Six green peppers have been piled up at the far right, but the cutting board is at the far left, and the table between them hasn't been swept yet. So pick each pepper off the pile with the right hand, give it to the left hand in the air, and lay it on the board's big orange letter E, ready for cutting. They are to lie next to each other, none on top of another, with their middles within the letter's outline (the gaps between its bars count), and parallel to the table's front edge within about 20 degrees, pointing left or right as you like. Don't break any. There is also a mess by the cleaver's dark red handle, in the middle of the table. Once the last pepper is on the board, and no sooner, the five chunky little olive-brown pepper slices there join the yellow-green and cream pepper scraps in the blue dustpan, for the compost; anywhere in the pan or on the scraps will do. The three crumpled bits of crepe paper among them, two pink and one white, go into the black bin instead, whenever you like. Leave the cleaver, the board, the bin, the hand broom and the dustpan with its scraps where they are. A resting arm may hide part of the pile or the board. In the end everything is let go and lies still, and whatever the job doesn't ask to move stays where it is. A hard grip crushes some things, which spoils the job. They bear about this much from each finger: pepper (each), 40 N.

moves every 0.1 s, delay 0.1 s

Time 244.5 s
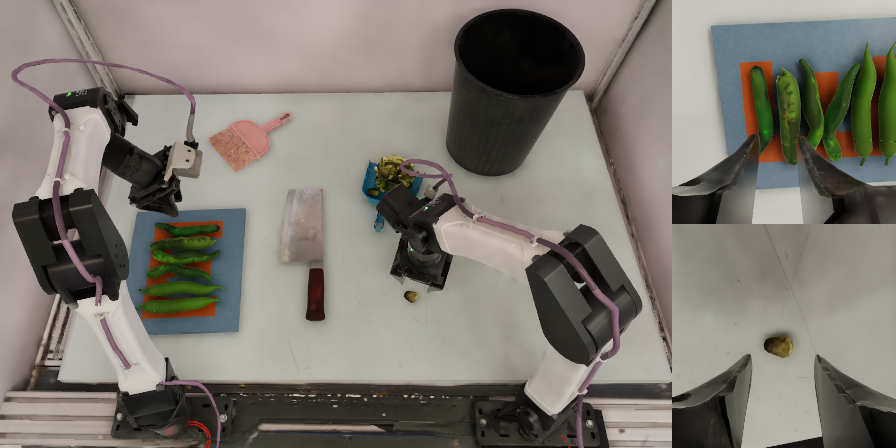C559 R531732354510596526594499467044 L422707379557582499500498400026

R500501495
R501501498
R502501499
R502501499
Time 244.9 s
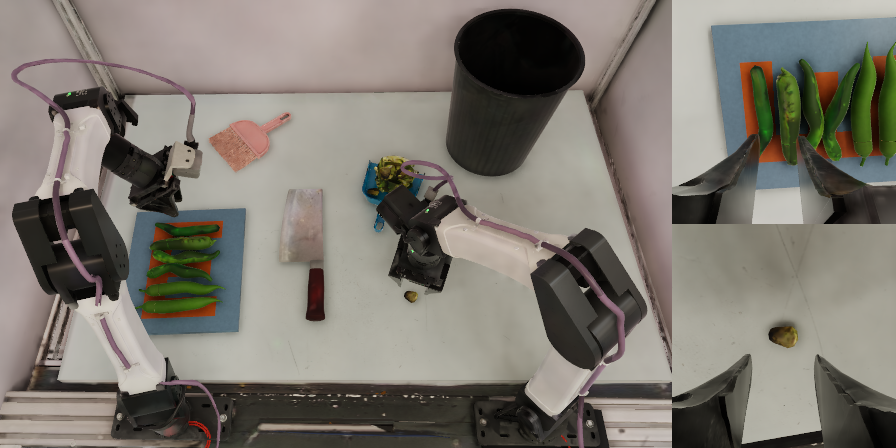C559 R530731352508596525594501467044 L422707379557582499500498400026

R502501499
R502501499
R502501500
hold
